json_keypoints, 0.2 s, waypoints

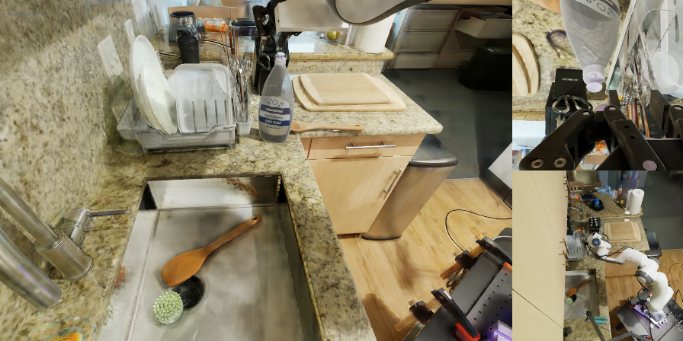R 780 185 490, 58 -17 -80, 34 94 5, 35. Camera 275 599 670, 59 -44 -68, -58 -82 3
{"arm": {"points": [710.5, 204.9, 586.4, 770.2, 158.6, 489.2, 789.0, 210.6, 491.7]}}

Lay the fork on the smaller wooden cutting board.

{"arm": {"points": [788.8, 222.0, 561.7, 852.7, 173.3, 468.4, 873.7, 224.7, 472.5]}}
